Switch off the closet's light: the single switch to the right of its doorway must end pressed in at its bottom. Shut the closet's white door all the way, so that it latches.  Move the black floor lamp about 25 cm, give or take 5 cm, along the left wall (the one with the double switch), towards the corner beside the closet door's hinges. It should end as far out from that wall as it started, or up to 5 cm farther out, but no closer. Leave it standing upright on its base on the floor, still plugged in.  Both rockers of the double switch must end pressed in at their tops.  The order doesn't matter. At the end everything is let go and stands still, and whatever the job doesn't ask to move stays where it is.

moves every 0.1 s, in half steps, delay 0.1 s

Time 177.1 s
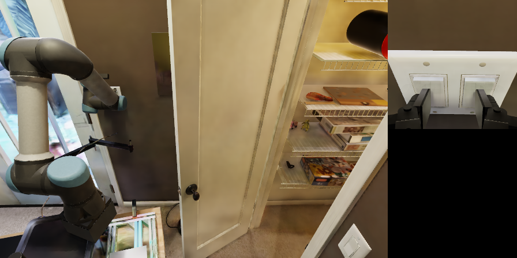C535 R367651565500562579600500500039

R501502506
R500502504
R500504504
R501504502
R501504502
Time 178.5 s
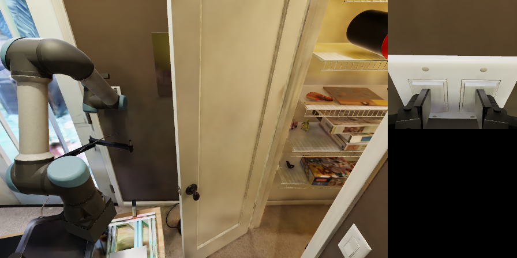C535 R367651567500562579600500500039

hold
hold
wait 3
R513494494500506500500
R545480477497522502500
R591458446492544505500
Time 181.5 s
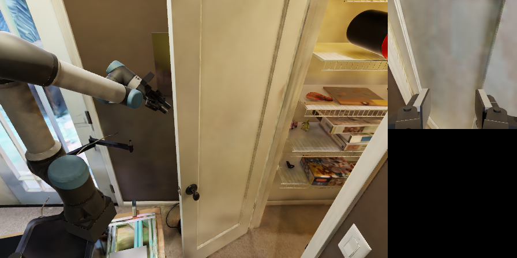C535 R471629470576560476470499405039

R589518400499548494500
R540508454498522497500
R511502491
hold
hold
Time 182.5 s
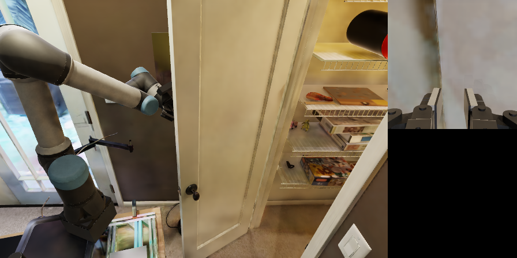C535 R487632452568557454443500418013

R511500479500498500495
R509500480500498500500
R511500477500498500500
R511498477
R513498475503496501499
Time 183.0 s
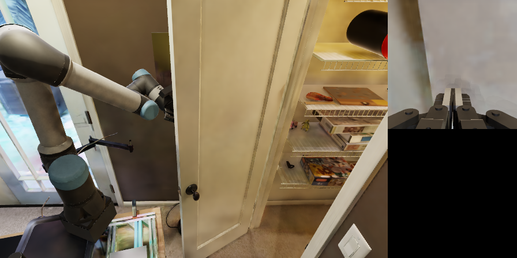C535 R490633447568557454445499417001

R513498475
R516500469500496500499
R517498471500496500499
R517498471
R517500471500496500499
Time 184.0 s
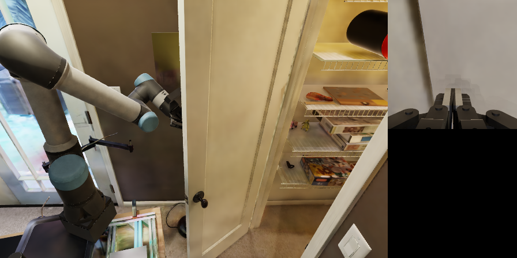C535 R498632436571557459450500414001

R520502471501496502499
R520502471
R518500472500496500499
R518500472500496500499
R515500474
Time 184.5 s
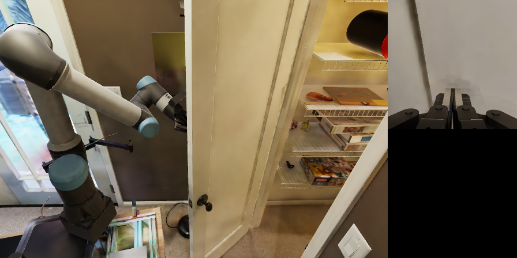C535 R502632430572557461452500412001

R517502475500496500499
R519500477
R522500475500494500499
R520500476
R521502473500494500499
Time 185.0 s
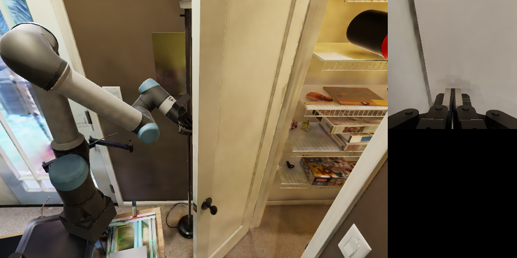C535 R507632424573557463455500411001

R521500473
R521502473
R520502478500496500499
R520502478
R522502479500496500499
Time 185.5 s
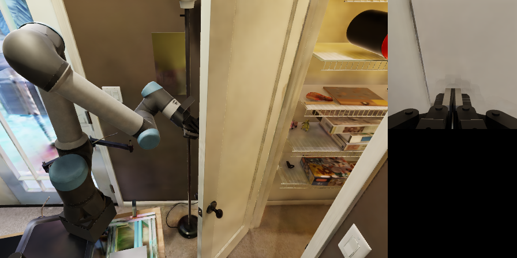C535 R511632419574557465458500409001

R523502476500496500499
R526502477
R525500475500496500499
R524502478499496503499
R523500476
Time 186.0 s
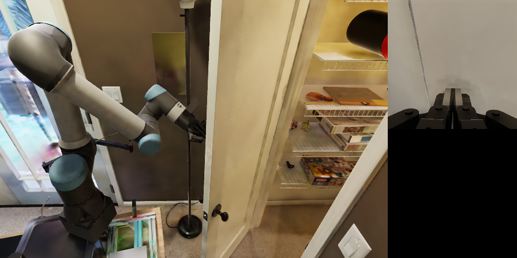C535 R516632414575557467460500408001

R522500479500496500499
R523500481
R526500481500496500499
R527502479500496500499
R527502479500494500499
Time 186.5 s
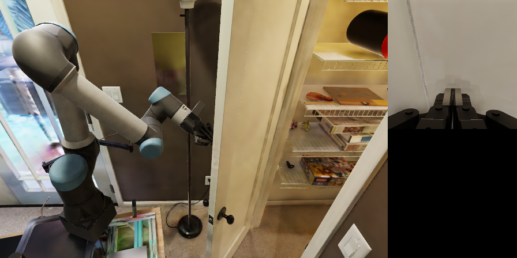C535 R522632409576557469463500407001

R527502479
R527500479500496500499
R527500479500496500499
R523500481
R524500482500496500499
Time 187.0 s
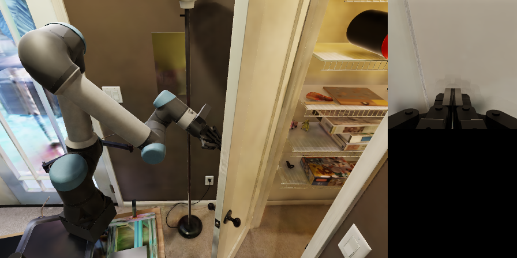C535 R527632405577557472466500406001

R527500483
R529500482500496500499
R529500482500496500499
R528498480500494500499
R531500481
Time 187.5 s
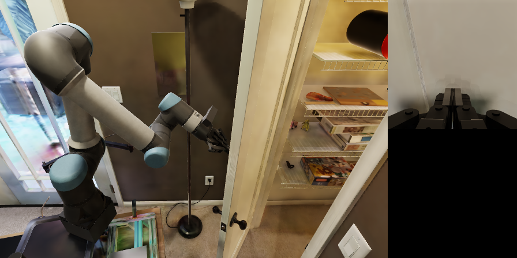C535 R533632401578557474468500405001

R531500481500496500499
R525500484
R525498484500496500499
R525500484
R532500483500494500499
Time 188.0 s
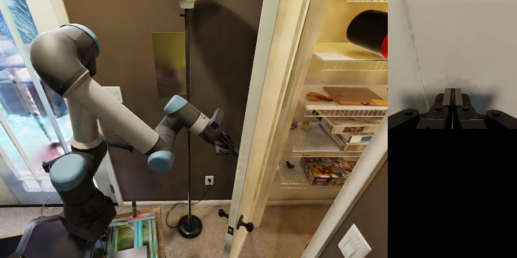C535 R539632397578557476471500404001

R530502484
R532500483500494500499
R530500484
R532500483500496500499
R527502486
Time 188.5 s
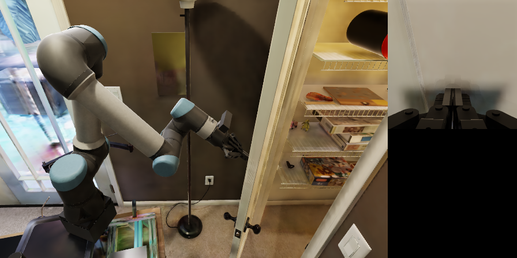C535 R545632393579557479474500403001

R527502486500496500499
R528500488
R531500485500494500499
R532500487
R531502485500494500499
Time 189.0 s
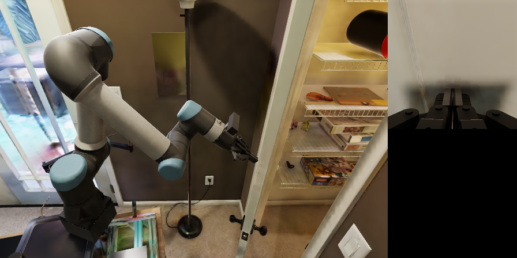C535 R552632391580557481477500403001

R532502487
R533502484500496500499
R528502488
R528502488500496500499
R529502489500496500499
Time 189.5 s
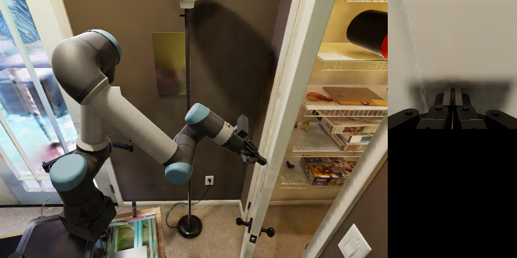C535 R558632388580557483479500402001

R532500487500494500499
R532500487
R532502487500496500499
R533502489500496500499
R533502489
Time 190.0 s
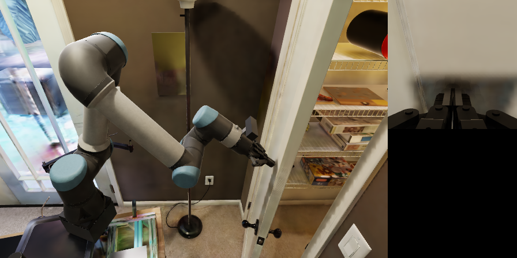C535 R565632385581557486483500402001

R527502490499496503499
R527502490499496503499
R530502491500496500499
R534500491500496500499
R534502491500496500499
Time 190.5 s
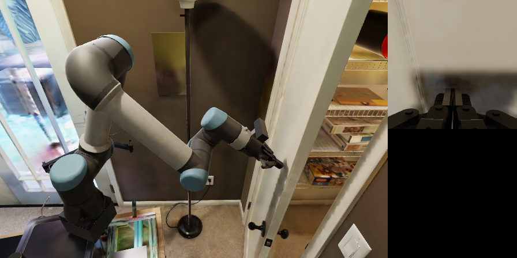C535 R572632383581557488485500401001

R532500492500494500499
R534502491
R532502492
R528502492500496500499
R528502492
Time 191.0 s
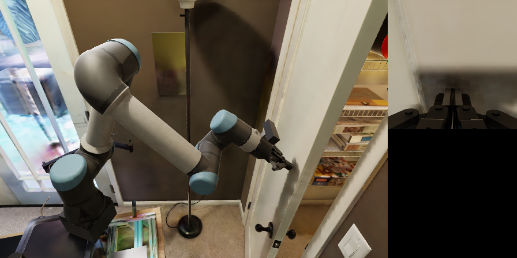C535 R579632382582557490488500401001

R531502493500496500499
R534502493501496502499
R535502495
R534502493500496500499
R534504493500496500499
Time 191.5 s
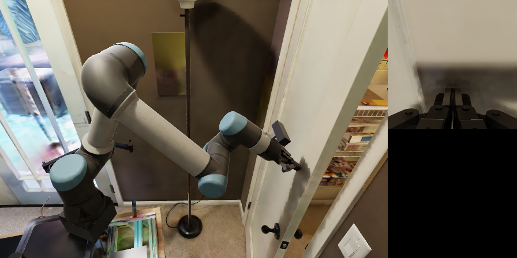C535 R586632381582557493491500400001

R532502494
R528502496500496500499
R527502498
R525504499500496500499
R524502497
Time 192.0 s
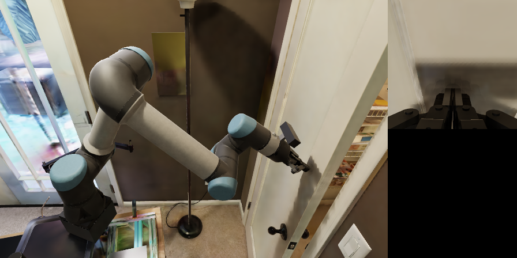C535 R592632380582557495494500400001

R521502499500496500499
R518502498
R518502498
R517502497500498500499
R515502498
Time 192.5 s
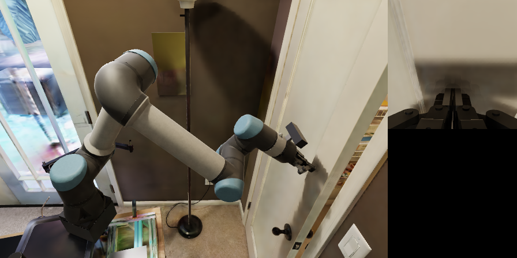C535 R597632379582557496495500400001

R512502500501496502499
R512502500
R511502498
R511504498
R509504499
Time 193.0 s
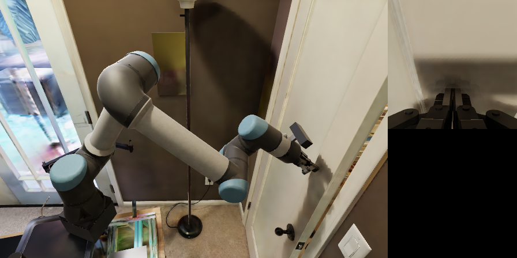C535 R599632379582557498497501400001

R507502500
R507502500
R507502500
R507504500498498501499
R506502501
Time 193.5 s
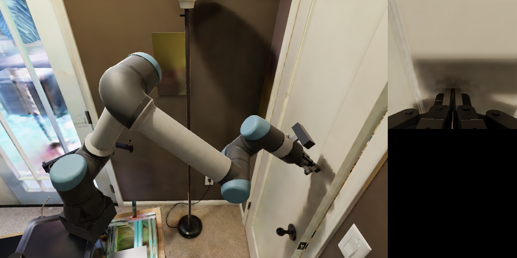C535 R601632379582557498497500400001

R506502501
R506502501
R507502500
R508502502
R508502502
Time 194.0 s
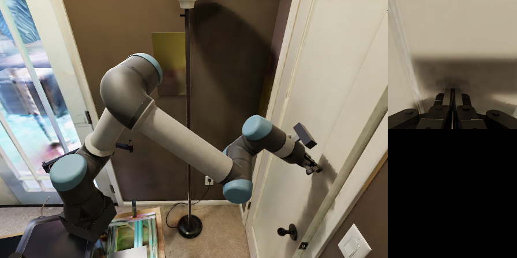C535 R602632379582558498498500400001

R507504503
R504504502500498500499
R502504503
R501502502
hold
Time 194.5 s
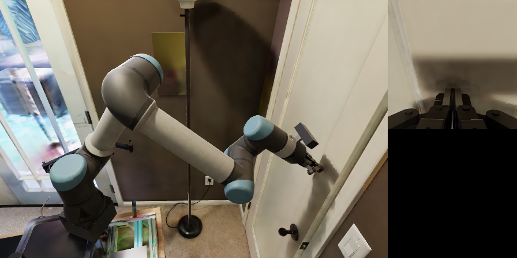C535 R603632379582558499498500400001

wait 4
R503500501
R504500500
R504500500
R504500500
R506500501
R507500500
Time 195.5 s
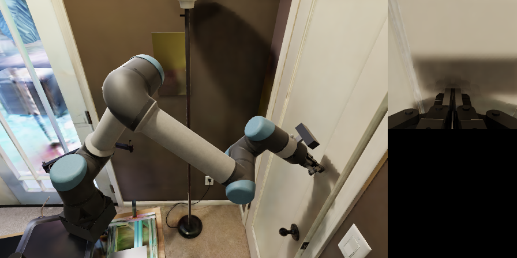C535 R604632379582558499499500400001

R506500501
R506500501500498500499
R506500501
R506502501
R504502500
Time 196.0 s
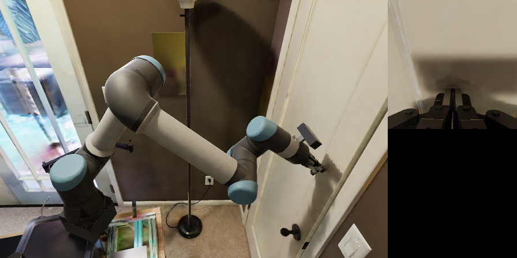C535 R605632379582557500500500400001

R504502500
R506500501
R506500501
R506500501
R506500501500498500499
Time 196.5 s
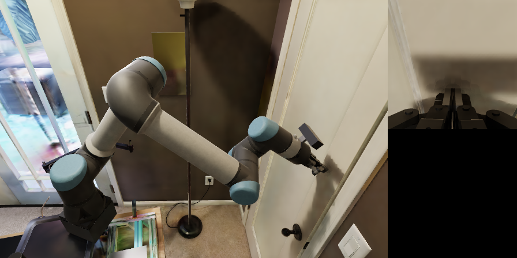C535 R606632379582557500500500400001

hold
hold
hold
R502502499
hold
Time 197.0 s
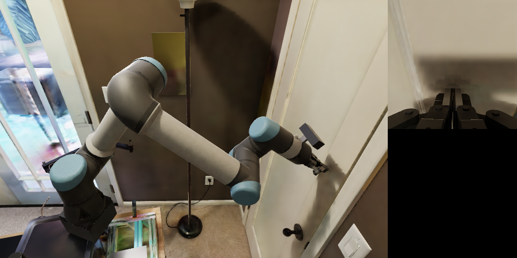C535 R607632379582557500501500400001

hold
R500500500
R502500499
R503500501
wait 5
R488506465
R457524381
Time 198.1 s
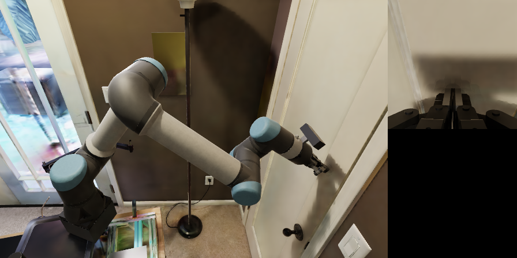C535 R607633378582557500501500400001

R408544284501500502499
R366548235
R400526324
R404516360
R430508407498500497499
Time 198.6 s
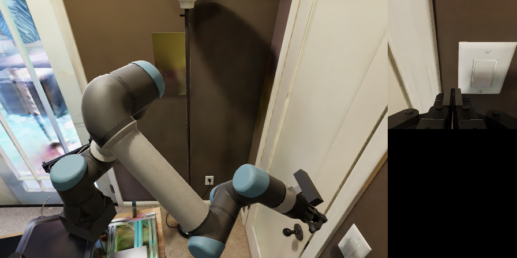C535 R588642338581559501501501400001

R439504420
R483492480
R497490499
R500492500
R500492500
